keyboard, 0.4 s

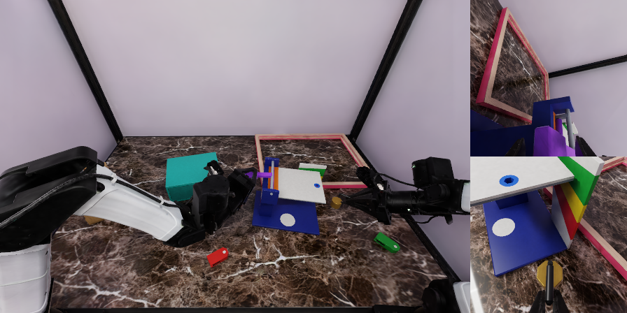R 329 477 361, -69 55 46, 55 -2 84, 6. L 41 424 408, 55 12 83, 28 -96 -5, 42. Camera 581, -1 65 76, 100 1 0

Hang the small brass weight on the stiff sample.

R> a17 r24 w12 q10 x6
